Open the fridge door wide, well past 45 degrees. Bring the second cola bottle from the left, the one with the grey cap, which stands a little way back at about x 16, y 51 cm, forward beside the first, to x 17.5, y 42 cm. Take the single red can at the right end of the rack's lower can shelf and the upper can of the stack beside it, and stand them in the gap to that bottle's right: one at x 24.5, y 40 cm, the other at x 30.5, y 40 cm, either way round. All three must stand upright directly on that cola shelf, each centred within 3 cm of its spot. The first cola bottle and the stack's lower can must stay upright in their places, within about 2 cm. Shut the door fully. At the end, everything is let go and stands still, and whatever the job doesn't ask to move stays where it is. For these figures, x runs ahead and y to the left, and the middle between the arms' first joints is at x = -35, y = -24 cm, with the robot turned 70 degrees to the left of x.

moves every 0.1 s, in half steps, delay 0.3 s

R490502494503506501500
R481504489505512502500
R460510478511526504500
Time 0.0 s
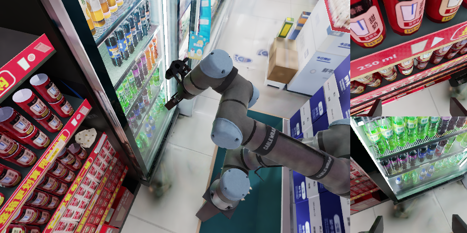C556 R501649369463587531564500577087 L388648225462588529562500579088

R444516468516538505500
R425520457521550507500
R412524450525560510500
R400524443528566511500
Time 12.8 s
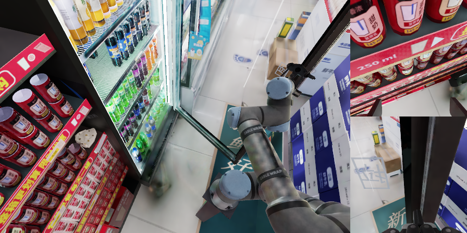C556 R638660401560557556568500427000 L388648225462588529562500579088

hold
hold
R479500497500494500500
R457498495500488500500
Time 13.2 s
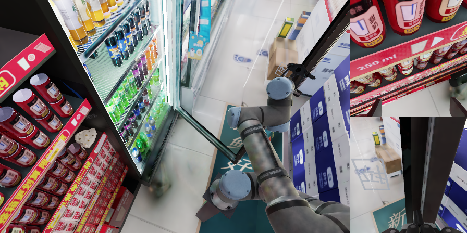C556 R638660401560557556568500427000 L388648225462588529562500579088

R414498490500476500500
R378496485500466500500
R338496485500454500514
R310496484502446499500
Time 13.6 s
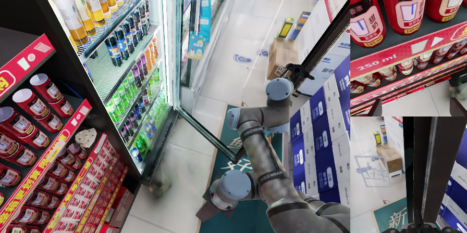C556 R636660400558557558570500429000 L388648225462588529562500579088

R292496486504438500510
R280496490506432499510
R275496494507428501511
R272496501509424500500
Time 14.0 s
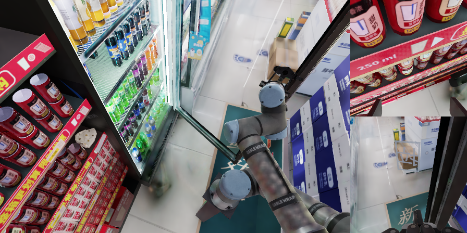C556 R618660399548557567581500442003 L388648225462588529562500579088

R270494506510422502517
R270494511513420503519
R269492518514416502527
R269492522515414504523
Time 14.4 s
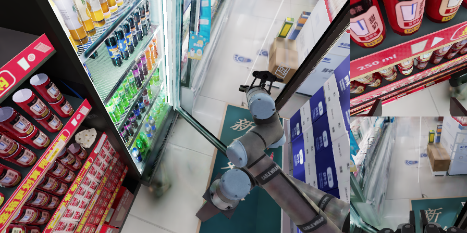C556 R591659398526555579595502468012 L388648225462588529562500579088

R268492525517412503531
R268492528517412503526
R268490529518412504531
R269488531520412504526
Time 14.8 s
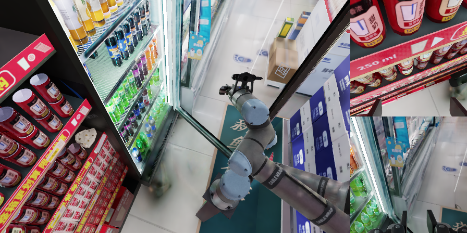C556 R564659401497551586600504502032 L388648225462588529562500579088

R270488533519414506528
R271488535520416508522
R273486538521418510521
R274486540520420512516
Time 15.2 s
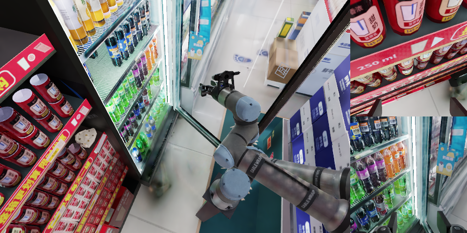C556 R535658404465545582592504538058 L388648225462588529562500579088

R275486542519424515514
R276488544518426518510
R278488545517430521507
R278488545515432521505
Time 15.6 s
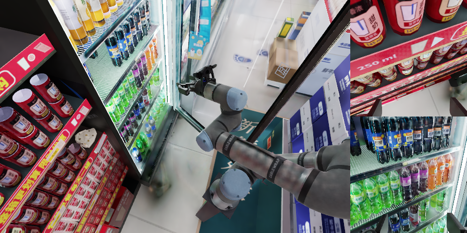C556 R508657409437537568574503567078 L388648225462588529562500579088

R279490546514434524500
R279490546514436524500
R278490545512438523500
R277492543512442523500
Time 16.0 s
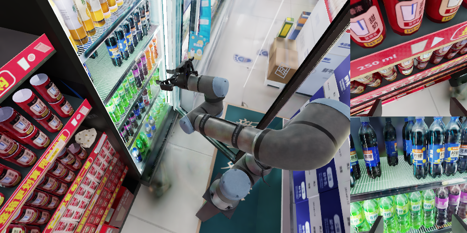C556 R481655414417528548550503586086 L388648225462588529562500579088

R277494538510448520500
R276496535507452519500
R292498527505460515500
R307498521505466513500
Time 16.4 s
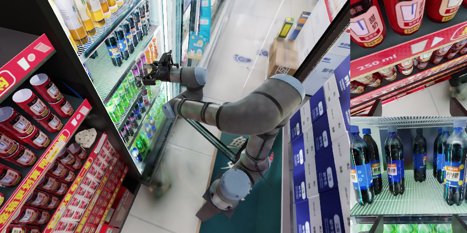C556 R454654419405517526526502596087 L388648225462588529562500579088

R343500517503474510500
R374500512502480508500
R410500507500486504500
R435500504501492502500
